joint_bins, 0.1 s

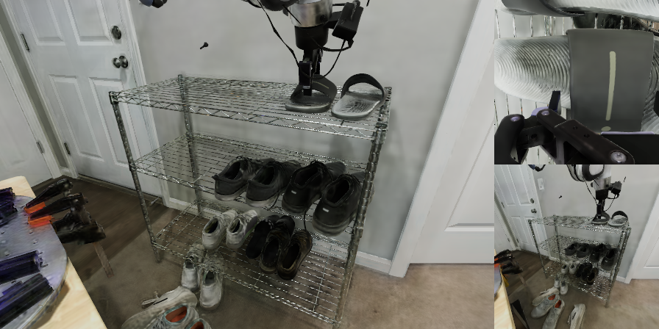R joints -34 40 20 -86 3 143 -130, 765 -207 199, 37 11 -92, -87 -30 -39, 88. Camera 127 -579 342, 63 62 -47, 69 -72 -3

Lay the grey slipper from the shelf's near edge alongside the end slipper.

128 127 128 128 128 127 128 254
